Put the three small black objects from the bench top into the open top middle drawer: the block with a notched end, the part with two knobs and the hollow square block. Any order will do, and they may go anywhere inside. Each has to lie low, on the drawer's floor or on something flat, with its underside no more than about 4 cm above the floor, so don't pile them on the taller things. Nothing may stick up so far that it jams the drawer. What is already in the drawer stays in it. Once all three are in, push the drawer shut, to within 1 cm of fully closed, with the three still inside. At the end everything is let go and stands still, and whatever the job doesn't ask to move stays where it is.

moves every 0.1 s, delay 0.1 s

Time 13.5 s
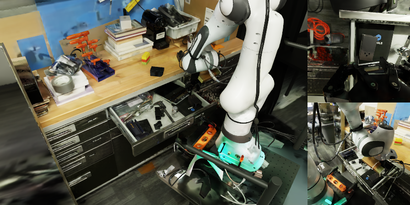C542 R554712513500600500422500438058e581560443

R449431527499474499509
R444440533499469498505
R439455539499467497506
R435467543499467497500
R430482547498469497506
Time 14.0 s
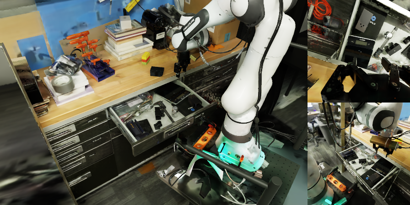C542 R533687523497600502447500415069e584559436

R427494550498472496500
R432502549498477496505
R437506547498481496500
R453507538498487496500
R466505529498491496500
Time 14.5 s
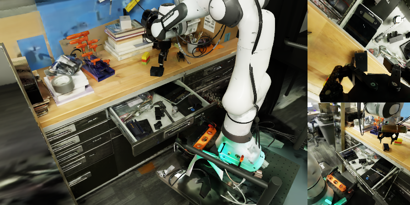C542 R508682538497600502476501403075e570564447

R482503518498495497500
R492501510498497497500
R498500504498499498500
hold
hold
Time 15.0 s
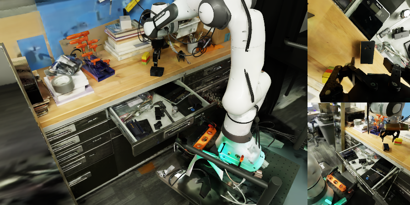C542 R501684544498600501482501402075e563568453

hold
hold
R501501502
R501501502
hold
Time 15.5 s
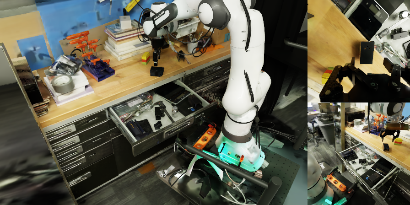C542 R501683544500600500482500402075e563568453

hold
hold
hold
hold
hold
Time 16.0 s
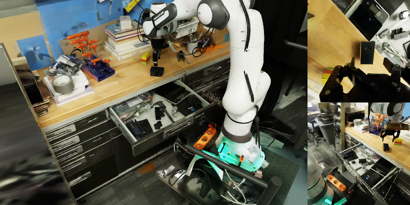C542 R501684544500600500482500402075e562569454

hold
R500506500
R500513500
R500528500
R499542501
R498543502
R499540501
R499529500
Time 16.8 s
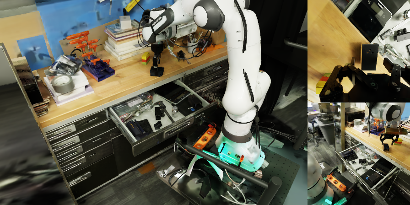C542 R501693544502600499482499402075e559572456

R499519499
R498510498
R498506498
R498504497501501502460
R498504497501501502460
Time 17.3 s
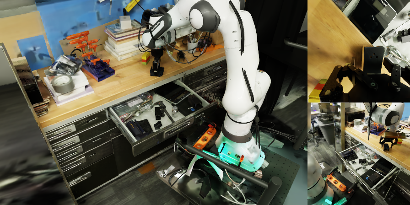C542 R501699545502600499482499402074e556574459

R498504497501501502460
R498504497501501502460
R498503497501501502460
R499503497501501502460
R499498497501501502460
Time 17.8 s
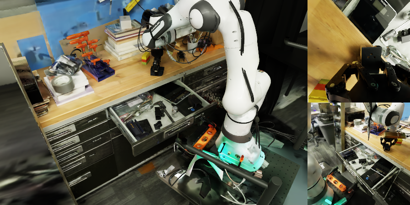C542 R501699545502600499482499402046e556574459

R499494497501501502460
R500481496
R501469495
R502465494
R504466493
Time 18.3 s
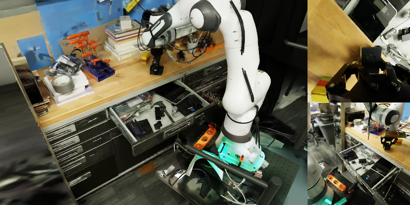C542 R500697545500600500482500402046e557573458

R505475492
R506484493
R507491493
R507494494
R507494494
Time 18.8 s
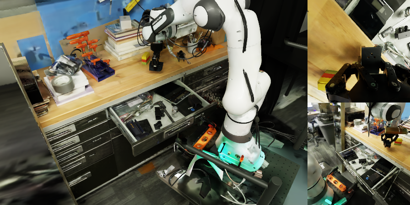C542 R500691545499600500482500402046e559571456

R507494494
R506494495
R506495496
R504496498
R503498499
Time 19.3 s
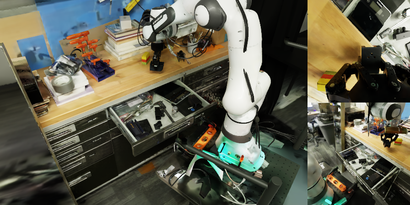C542 R501689544500600499481499402046e560570455

hold
hold
hold
R499501501
R499501501
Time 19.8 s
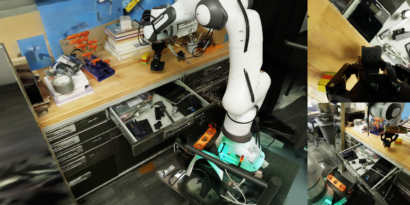C542 R502689543500600499481499402046e561570454

R499501501
R499501501
R499501502
R499501502
R499501502
R499501502
R499501501
R499501501
R499501501
R499501502
R503501497
R507501493500502500490
R518501479500506500490
R529501467501511500490
R542501451501518500490
R552501438501524501490
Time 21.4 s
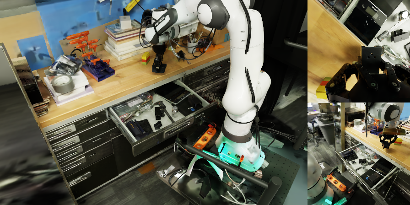C542 R506691539502600499474499403046e563568453

R557504430501529501490
R559507425501533502490
R558511424502534502490
R557514424502534503490
R554519427502531503490
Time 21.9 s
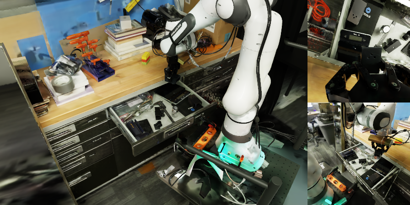C542 R526696518503600499440501420046e576561441

R552523431502529503490
R543534445502521503490
R533543457501514503490
R520549473501507503490
R511553486501504502490
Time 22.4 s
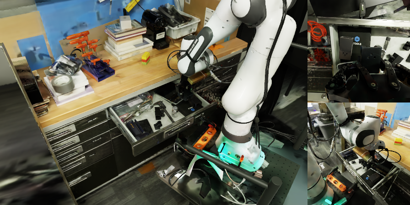C542 R542709498502600499420501440046e584558435

R506550495500503501490
R504545500
R502535502
R501526504
R501517507
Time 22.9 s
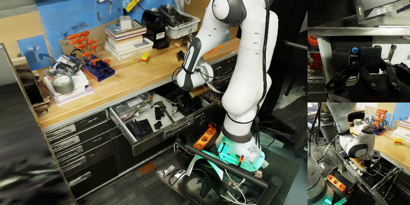C542 R545725493500600499417500444046e573562445

R501512508
R502507508
R501505508
R501503507
R501502507
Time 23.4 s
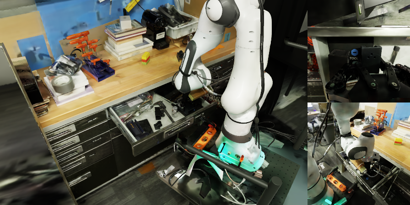C542 R545728493501600499418500443046e569565449

R502502507
R502502507
R502502506501499501514
R501501503500499500512
R500501501500500500512
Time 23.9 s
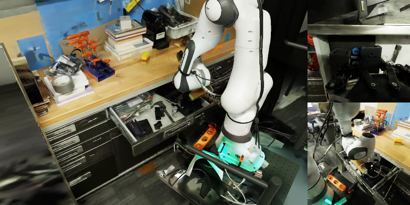C542 R545729494500600500418500443048e568565450

R500500500500500500507
hold
hold
hold
hold
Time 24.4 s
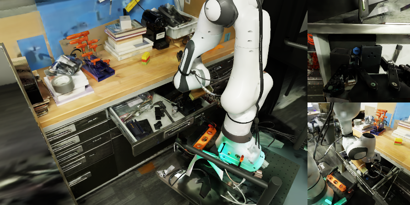C542 R545729495500600500418500443058e568565450

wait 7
R500495499
R500490499
R500483499
R500476499
R499466497
R500459495
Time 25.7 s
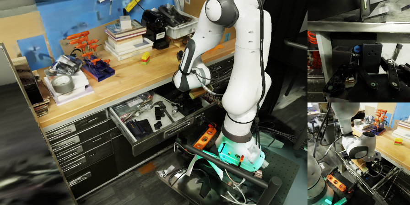C542 R545727496501600500419501442058e570564448

R500450501
R501443508499504501500
R502437524500506501500
R502433540500508500500
R504434556500511500500
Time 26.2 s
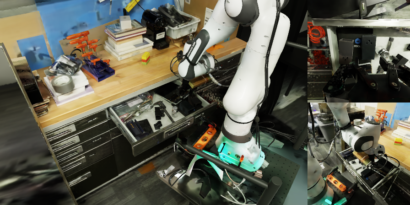C542 R543711500499600499418499443058e582559438

R506438565500512499500
R507448572500514498505
R506456576500515497505
R505468580499516497506
R504478584498516496500
